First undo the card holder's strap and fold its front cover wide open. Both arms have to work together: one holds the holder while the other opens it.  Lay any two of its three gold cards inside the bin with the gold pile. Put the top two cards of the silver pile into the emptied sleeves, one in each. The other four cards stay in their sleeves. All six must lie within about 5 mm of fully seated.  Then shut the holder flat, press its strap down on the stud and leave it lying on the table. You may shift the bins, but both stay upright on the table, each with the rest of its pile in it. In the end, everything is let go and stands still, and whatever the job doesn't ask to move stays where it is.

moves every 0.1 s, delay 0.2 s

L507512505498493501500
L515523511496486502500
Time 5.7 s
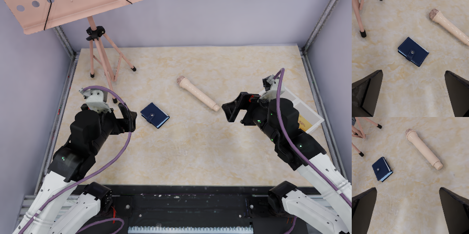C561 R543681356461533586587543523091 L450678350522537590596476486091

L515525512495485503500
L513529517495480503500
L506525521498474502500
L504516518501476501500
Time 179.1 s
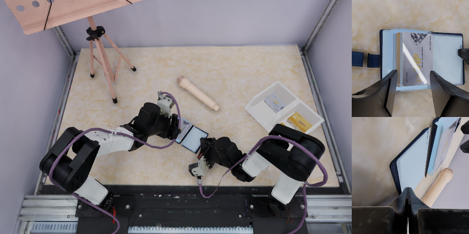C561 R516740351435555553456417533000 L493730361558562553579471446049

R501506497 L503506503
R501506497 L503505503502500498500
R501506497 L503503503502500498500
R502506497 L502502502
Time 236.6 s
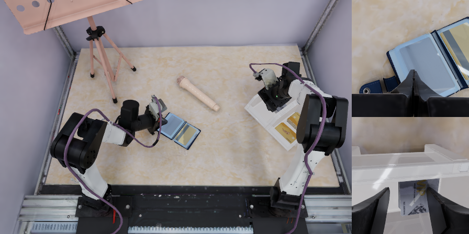C561 R598739391491591541580482558054 L484733371577544545551498414000

R491502490499501496493 L497503501
R492502491499501495493 L497503500
R493501491500501494490 L497503501
R493502491500501494495 L497503500
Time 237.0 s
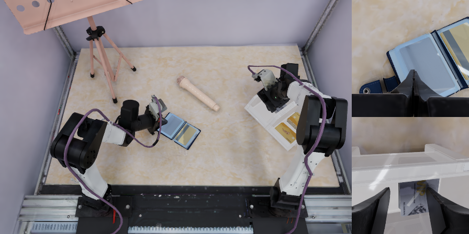C561 R598739391495590543579477557049 L484733371577544545551498414000

R493502492501501493492 L497503501
R493502492501501493494 L497503501
R494501493502501493491 L497503501
R494501493502500493494 L497503500
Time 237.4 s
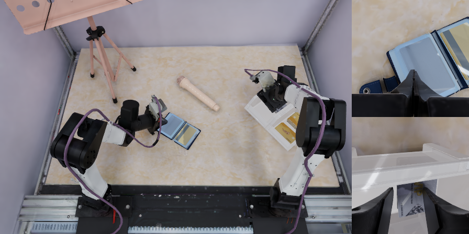C561 R599739392502588547577469555040 L484733371577544545551498414000

R494502493501500495500 L497503501
R493502492499500497500 L497503501
R494502493498500498500 L497503501
R494502493497500499500 L497503500
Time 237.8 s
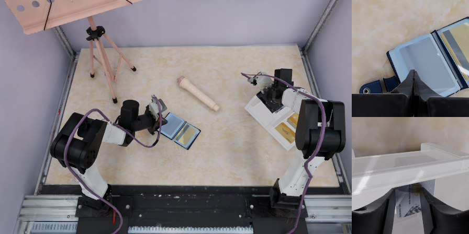C561 R599739392506586551576463553035 L484733371577544545551498414000

R494502493497500499500 L497503500
R494502493497500499500 L497503500
R494502493497500499500 L497503500
R495502493 L497503501
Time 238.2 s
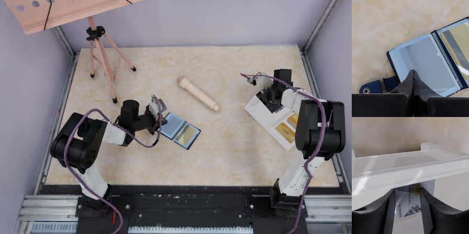C561 R599739391507586551575462553034 L484733371577544545551498414000

R495502494 L497503501
R496501494 L497503501
R497501495 L497503501
R498501497 L497503500
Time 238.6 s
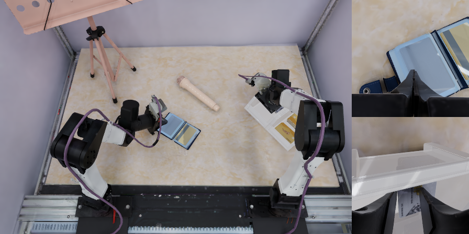C561 R598739391509586550575461554034 L484733371577544545551498414000

R498501498 L497503501
L497503501
L497503501
R498500498 L497503501
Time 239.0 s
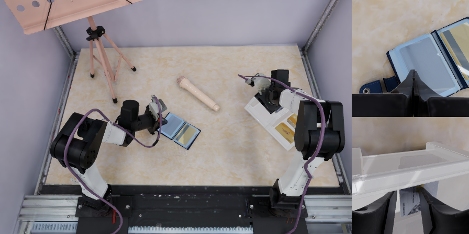C561 R598739390508586550575462554034 L484733371577544545551498414000

R496500497 L497503501
R495501496 L497503501
R494500496 L497503501
R496500498 L497503501
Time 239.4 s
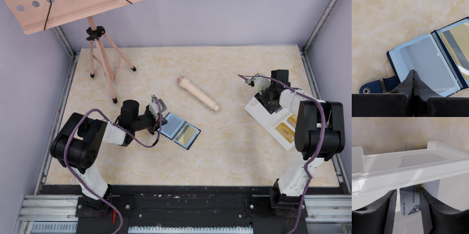C561 R597739389508587549575462554034 L484733371577544545551498414000

R497500500 L497503501
L497503500
L497503501
L497503500
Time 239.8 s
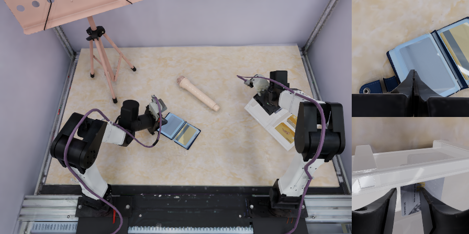C561 R596739389508587549575463554034 L484733371577544545551498414000

L497503501
L497503500
L497503501
L497503501
L497503501
L497503501
L497503501
L497503500
R499501500500500500466 L497503501
R498500500500500500466 L497503501
R499497500499499501477 L497503501
R502500498497500501488 L497503501
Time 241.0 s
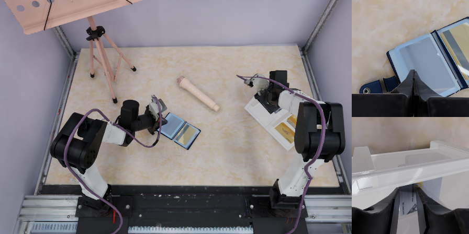C561 R595737390509585552575460553014 L484733371577544545551498414000

R504496499497500502489 L497503501
R505492501497500502489 L497503501
R507487502 L497503501
R510484505498500502490 L497503500
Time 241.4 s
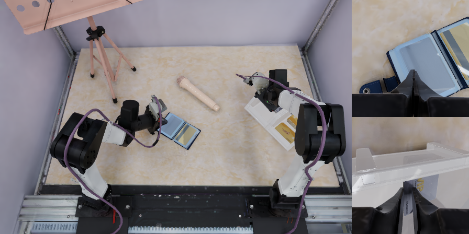C561 R595736390509586551575461553012 L484733371577544545551498414000

R513481508499499501491 L497503501
R515479510500499501493 L497503500
R520479514501499500494 L497503501
R525478518503500499495 L497503501
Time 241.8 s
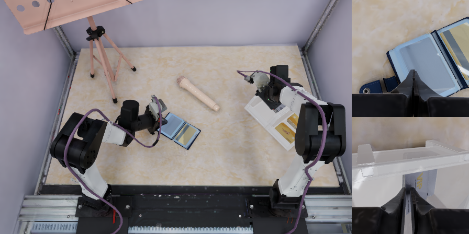C561 R595733389507588547575465555007 L484733371577544545551498414000

R525474519504500499500 L497503501
R525470520505500498500 L497503500
R521463517505499497500 L497503501
R517457516506499496498 L497503501
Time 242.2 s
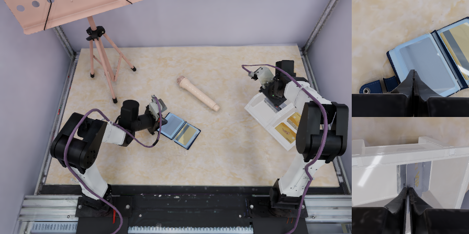C561 R598730390504590544577469556004 L484733371577544545551498414000

R516462515506499496500 L497503501
R516467516508500495500 L497503501
R516472517509500495500 L497503501
R517473518509500495500 L497503500
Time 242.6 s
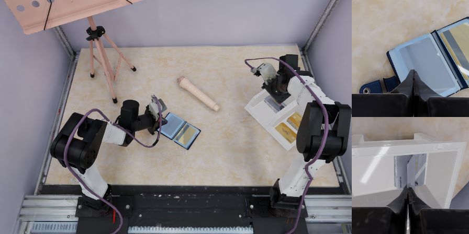C561 R598726389503591541577472557002 L484733371577544545551498414000

R517473518510500495500 L497503500
R517473518510500494500 L497503501
R517475518510500495500 L497503501
R513479515509500495500 L497503501
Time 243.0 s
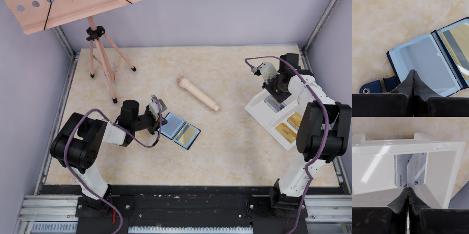C561 R599725390503591542576471558002 L484733371577544545551498414000

R508483513507500496500 L497503500
R504489509505500498500 L497503501
R501495507503500499500 L497503501
R500500504 L497503501
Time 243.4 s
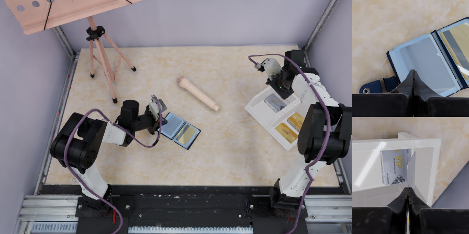C561 R602719393506588547575465556002 L484733371577544545551498414000

R500502502 L497503501
R499502500 L497503501
R499503499 L497503501
R499503499 L497503501
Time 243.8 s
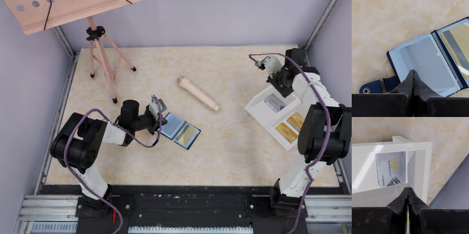C561 R602719394507587549575463555002 L484733371577544545551498414000

R499503499 L497503501
R499503498 L497503500
R499503499 L497503500
R499503499 L497503501
R499503499 L497503501
R498507499495500507500 L497503500
R496511499490500513500 L497503500
R496514499486500519500 L497503501
R494519495484500521500 L497503501
R490519489484500520500 L497503501
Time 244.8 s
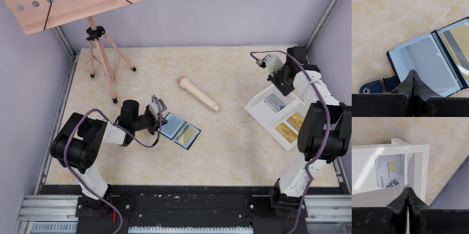C561 R603718397502588547577469556001 L484733371577544545551498414000

R487518486487499516500 L497503501
R487515487490500513500 L497503501
R489515488492500511500 L497503500
R492515491492501509500 L497503501
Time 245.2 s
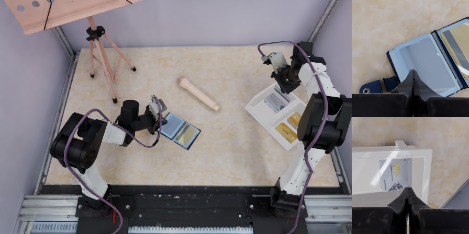C561 R603723396491592538579484559001 L484733371577544545551498414000

R494513492493501508500 L497503501
R494510493494501506500 L497503501
R494507492495501506500 L497503501
R495505493496501505500 L497503501
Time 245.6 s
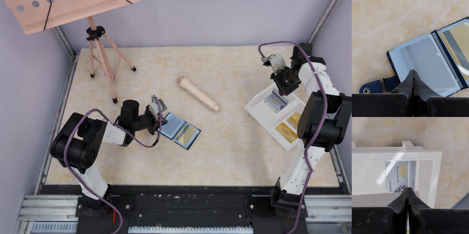C561 R602725396488593535580488559001 L484733371577544545551498414000

R495505493496501505500 L497503500
R495505493496501505500 L497503500
R496505494496501504500 L497503501
R497504495497501503500 L497503501
